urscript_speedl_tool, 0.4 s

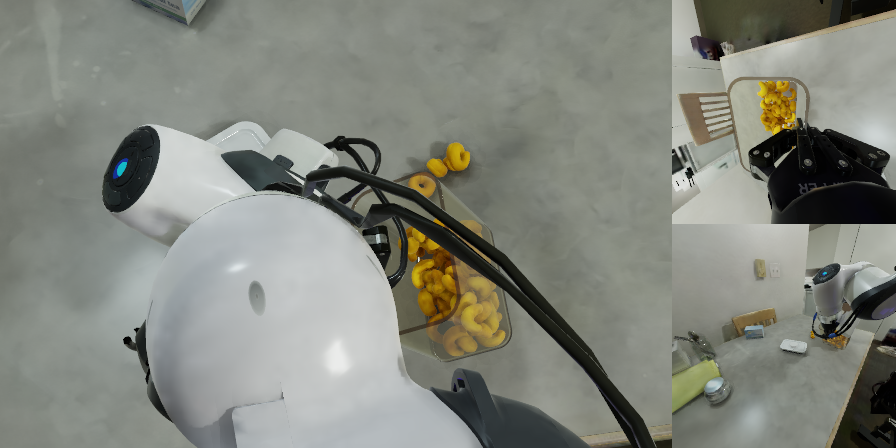R 38 898 350, 56 83 7, -82 56 -10, 3. Camera 1014, 0 91 42, 100 0 0

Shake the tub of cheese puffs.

speedl(in_tool([0.000, 0.000, 0.001, 0.00, 0.00, 0.00]), a=5)
rq_move(255)
